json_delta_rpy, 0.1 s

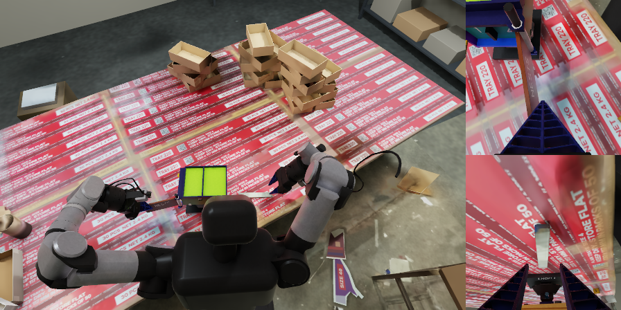R 354 -221 72, -2 48 -87, -100 4 4, 46. L 259 306 164, 9 -57 -82, -100 -2 -10, 0. Camera -200 -37 1220, 55 -1 -83, -6 -100 -3

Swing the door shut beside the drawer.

{"left": {"position": {"x": 12.9, "y": 0.9, "z": 0.3}}}
